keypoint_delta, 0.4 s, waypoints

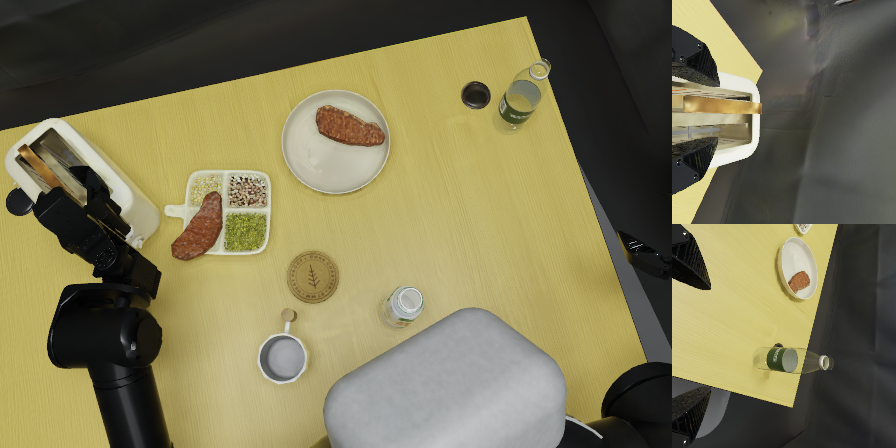R 457 891 230, -49 60 63, 79 0 61, 92. L -440 921 282, -64 42 65, 71 -1 70, 51. Camera 1127, 0 97 23, 100 0 0

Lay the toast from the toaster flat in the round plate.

L484523508495500497502499503
